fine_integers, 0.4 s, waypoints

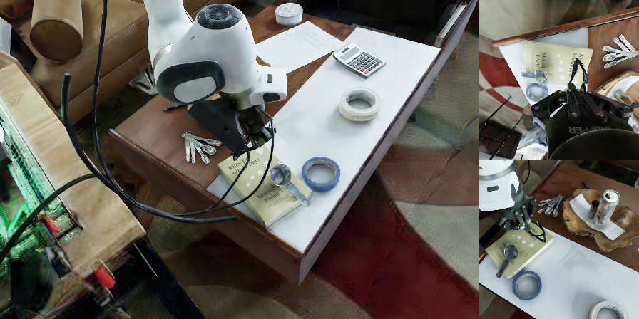R 471 -182 126, 14 2 -99, 0 100 2, 3. Camera 158 -594 721, 33 53 -78, 76 -64 -11
47130,-18225,12599,74,29979,249,344

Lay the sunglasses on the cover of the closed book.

44953,-18182,8991,1458,30004,-176,0
